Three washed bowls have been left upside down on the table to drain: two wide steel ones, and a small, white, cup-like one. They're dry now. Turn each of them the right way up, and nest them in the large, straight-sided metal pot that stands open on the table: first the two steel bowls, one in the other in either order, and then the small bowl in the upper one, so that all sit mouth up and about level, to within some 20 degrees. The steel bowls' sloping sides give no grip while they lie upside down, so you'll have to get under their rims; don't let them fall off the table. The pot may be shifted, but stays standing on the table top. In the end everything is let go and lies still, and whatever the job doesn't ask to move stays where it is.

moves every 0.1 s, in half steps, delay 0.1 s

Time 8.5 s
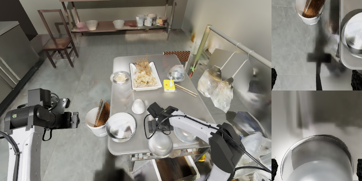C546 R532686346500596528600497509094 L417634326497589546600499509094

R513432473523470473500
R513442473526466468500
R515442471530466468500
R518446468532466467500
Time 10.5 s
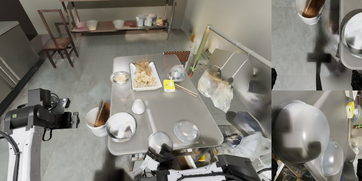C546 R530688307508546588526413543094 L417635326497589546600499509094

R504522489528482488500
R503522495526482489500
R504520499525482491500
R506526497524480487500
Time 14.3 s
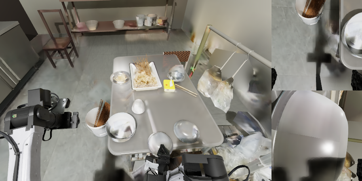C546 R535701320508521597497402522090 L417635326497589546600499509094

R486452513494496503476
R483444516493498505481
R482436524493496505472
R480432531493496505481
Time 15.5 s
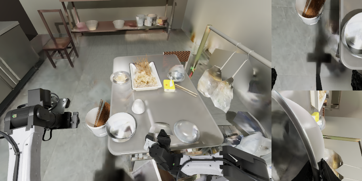C546 R535674340512519597502402519005 L417635326497589546600499509094

R472480552492482502500
R478468541494486501500
R475436527497488507500
R475406519502488510497
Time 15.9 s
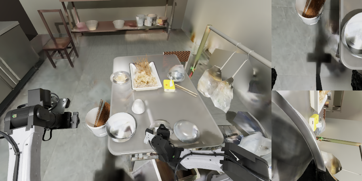C546 R534674345509524597496403524004 L417635326497589546600499509094

R478408514505490515497
R480426514505492517497
R482456514503494514497
R482470514502494512497
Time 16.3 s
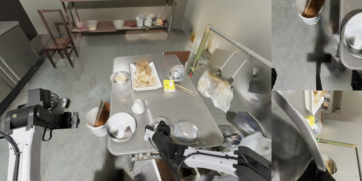C546 R534667345508523597496403524004 L417635326497589546600499509094

R480466514503494516497
R481462516505494517497
R482464514505496517497
R487474509505496513497
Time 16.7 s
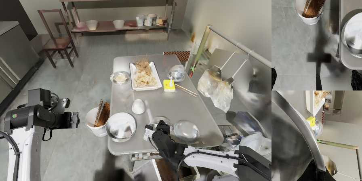C546 R533665347506524597497403524004 L417635326497589546600499509094

R493480504504498511497
R496484501504498507497
R498488500504500507497
R498492502503500506497
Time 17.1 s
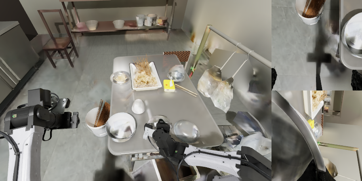C546 R532663347504523597500403523004 L417635326497589546600499509094

R498496502
hold
hold
hold
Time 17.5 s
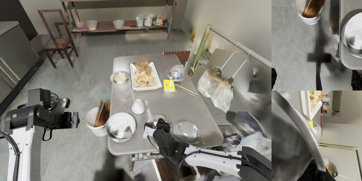C546 R531662347503522597502403522004 L417635326497589546600499509094

hold
hold
R505492503494510511497
R509480506486518523497
R509482513477526529497
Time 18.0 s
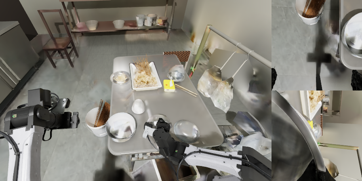C546 R530659348504523597508403523004 L417635326497589546600499509094

R514500511469530527497
R515520505462532524497
R513540502457530521497
R508550498453530519497
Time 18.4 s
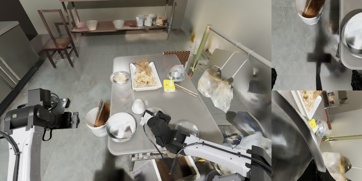C546 R529650353510534594535411528004 L417635326497589546600499509094

R507548495455530519497
R503546493455532521497
R500546490455532521497
R494548489455532521497
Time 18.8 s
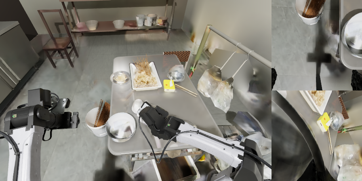C546 R525648355514550585555425536004 L417635326497589546600499509094

R493550485455534521497
R489554484455534521497
R486558480455534519497
R484562479455534519497
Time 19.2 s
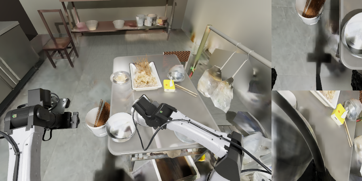C546 R519648357513565575574444536004 L417635326497589546600499509094

R483564477455532519497
R481568475455532519497
R479570476455534519497
R475576474455534519497
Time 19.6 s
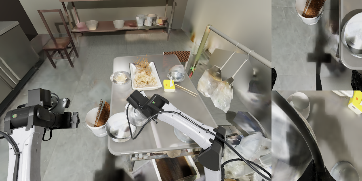C546 R511651358508577563588465532004 L417635326497589546600499509094

R472580471453532519497
R473586467453532519497
R471586467453532519497
R469590467453532521497
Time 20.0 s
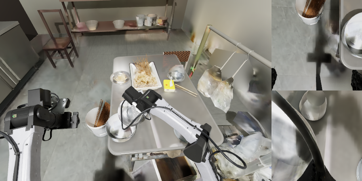C546 R502656358500586551597487522004 L417635326497589546600499509094

R466594470454532523497
R467604466453530521497
R465608466454530523497
R465592466458530527497
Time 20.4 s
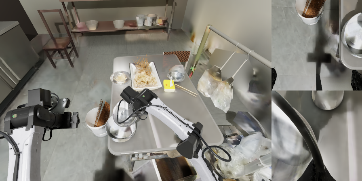C546 R496664356490592537599507508004 L417635326497589546600499509094

R463580467463530532497
R463578469464530534497
R461568469467528539497
R462556471470530543497
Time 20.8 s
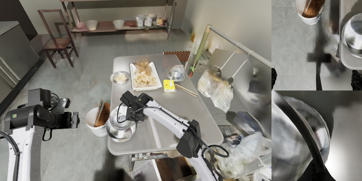C546 R490679353482596523597520491004 L417635326497589546600499509094

R462546473474528544497
R468528480481522536497
R478528484484512522497
R489526486487504509497
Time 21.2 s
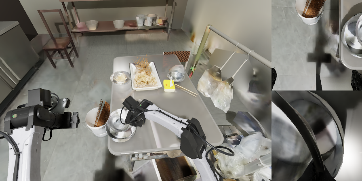C546 R486687351470593519591534476004 L417635326497589546600499509094

R499532484487500498497
R508536480487498494497
R512546477484496491497
R512552477484496489497
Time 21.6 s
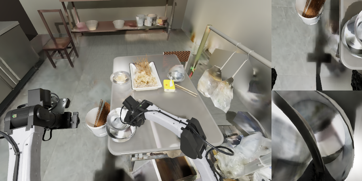C546 R484686352467592519589537476004 L417635326497589546600499509094

R514558477483496487497
R514564477483496485497
R514566477483496485497
R514568477483496485497
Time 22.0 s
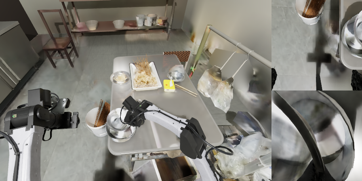C546 R484688352467593518590536475004 L417635326497589546600499509094

R514564477483496485497
R514560477483496485497
R514554477485496487497
R514550477485496487497
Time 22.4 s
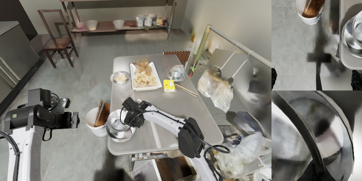C546 R484690352469594517590535475004 L417635326497589546600499509094

R514544477486496489497
R514544477486496489497
R514544477485496487497
R514542479486496489497
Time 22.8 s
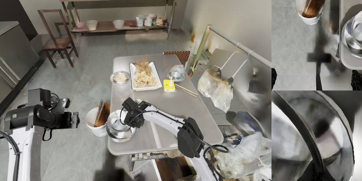C546 R485692351470594516591533474004 L417635326497589546600499509094

R515530481488496490497
R509512484493496493497
R506500491
R503498495
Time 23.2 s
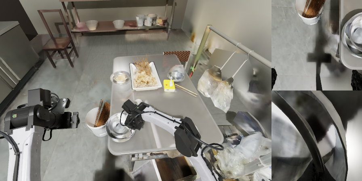C546 R486696349474596510592528474004 L417635326497589546600499509094

hold
hold
R498496500
R498496500
R498498502
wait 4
R492504502502500502497
R484510503
R484510503503502504525
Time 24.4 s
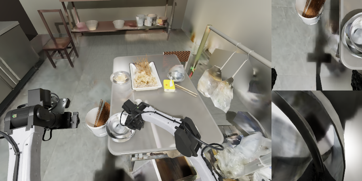C546 R486696349474596510593528474004 L417635326497589546600499509094

R489510504503502504525
R491510504502502502518
R494510501
R496512501
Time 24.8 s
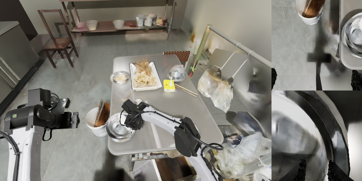C546 R486696350473596511592529475028 L417635326497589546600499509094

R496510501
R502474498505502505500
R507436495508502511500
R516406489511502516500
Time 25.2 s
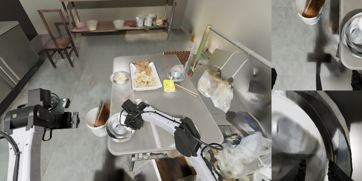C546 R485696350472595512592530475028 L417635326497589546600499509094

R524370487514502520500
R525376493515486515506
R526408497513468506506
R544452493509454494508
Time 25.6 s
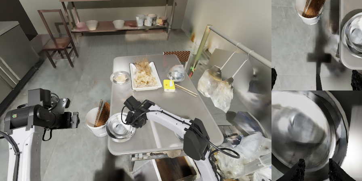C546 R486681349464592517590539482033 L417635326497589546600499509094

R562472496506448487505
R585474498505444485508
R597470495505442485506
R604464492507442486508
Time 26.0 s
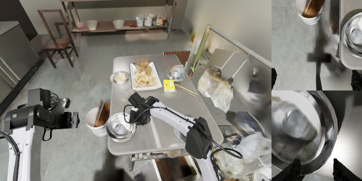C546 R495682351467594510594533504043 L417635326497589546600499509094

R611460484508442488505
R595464477504452491500
R595470477502454491506
R595478477502454489506
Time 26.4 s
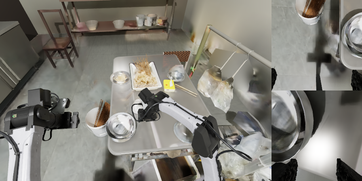C546 R508678353469595508592528527050 L417635326497589546600499509094

R599482476500456490500
R606480477502456489506
R606478477502456491505
R607476475502456491500
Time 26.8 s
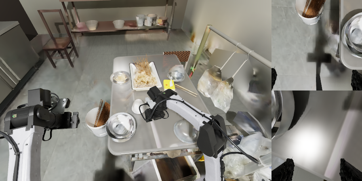C546 R521679354473596504587523543058 L417635326497589546600499509094

R607478475500456492506
R607480473500456492506
R606482471500454490500
R577482467498464492500
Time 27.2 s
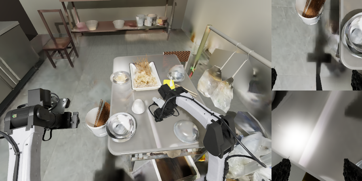C546 R537678356476597502579518559064 L417635326497589546600499509094

R577482468498464492505
R586484469498462492505
R604486469500460490500
R615486471500460488506
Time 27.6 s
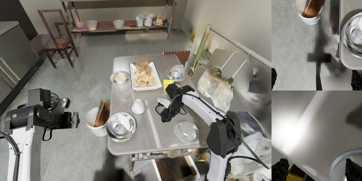C546 R547679357478598500569516571068 L417635326497589546600499509094

R612486470501456485506
R600486468499456486500
R599490464499452486505
R601490464499450486505
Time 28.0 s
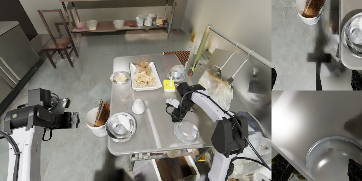C546 R562679358483599500556510582076 L417635326497589546600499509094

R588490462497456486500
R582488463497456486506
R570488462497456486506
R566490461496458489500
